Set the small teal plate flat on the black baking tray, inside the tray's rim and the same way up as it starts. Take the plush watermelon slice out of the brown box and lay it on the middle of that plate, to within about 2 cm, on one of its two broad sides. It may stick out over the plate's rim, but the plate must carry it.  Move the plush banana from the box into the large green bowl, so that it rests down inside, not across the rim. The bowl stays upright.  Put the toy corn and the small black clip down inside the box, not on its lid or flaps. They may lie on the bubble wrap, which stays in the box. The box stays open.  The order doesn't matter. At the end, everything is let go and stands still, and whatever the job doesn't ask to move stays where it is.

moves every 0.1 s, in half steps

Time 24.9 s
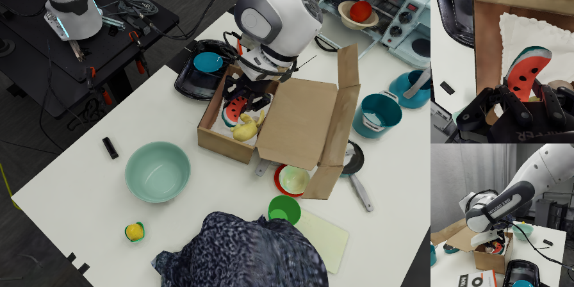C564 R513682362458590488589540480047e449578433

R492508508501500502460
R495508505501500502460
R498506501
R498504500
R499504498
R499504498
R510480501
R522456503
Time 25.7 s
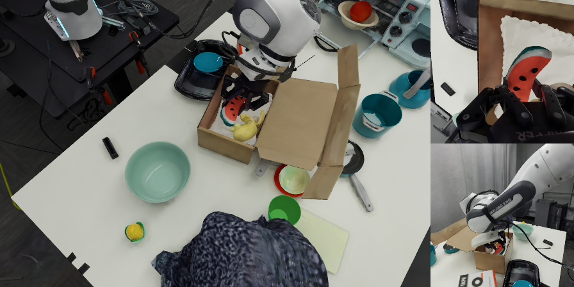C564 R512682363457590489589540480047e449577434

R537422507
R553394511
R553380509
R549380508
R534416503
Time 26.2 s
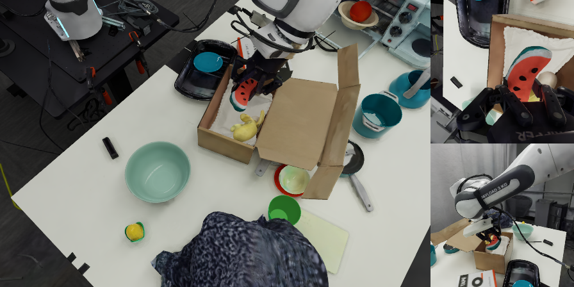C564 R519666366457589489589541480047e449577434

R521450499
R513480497
R507492496
R507496496
R509496496
